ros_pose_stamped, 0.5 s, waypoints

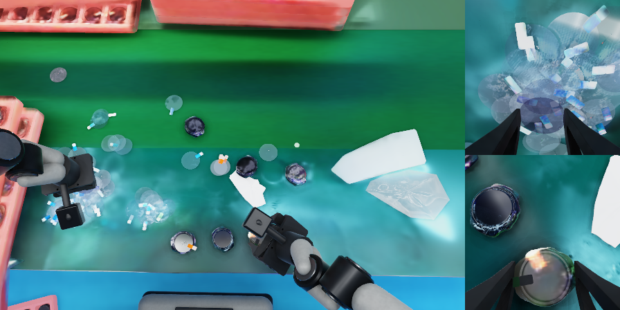R 343 -163 17, 31 53 -79, 85 -52 -1, 52. L 448 228 28, 1 1 -100, -26 97 1, 39. Camera 257 -121 794, 32 2 -95, 1 -100 -2
right_pose: {position: {x: 0.3430, y: -0.1627, z: 0.0170}, orientation: {x: -0.825, y: -0.463, z: -0.281, w: 0.163}}
right_gripper: {position: 0.0519}
left_pose: {position: {x: 0.4481, y: 0.2281, z: 0.0278}, orientation: {x: -0.129, y: 0.992, z: 0.005, w: 0.007}}
left_gripper: {position: 0.0386}

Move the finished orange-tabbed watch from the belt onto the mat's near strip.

right_pose: {position: {x: 0.3433, y: -0.1631, z: 0.0169}, orientation: {x: -0.825, y: -0.463, z: -0.281, w: 0.162}}
right_gripper: {position: 0.0435}
left_pose: {position: {x: 0.4477, y: 0.2255, z: 0.0264}, orientation: {x: -0.125, y: 0.992, z: 0.001, w: 0.005}}
left_gripper: {position: 0.0351}
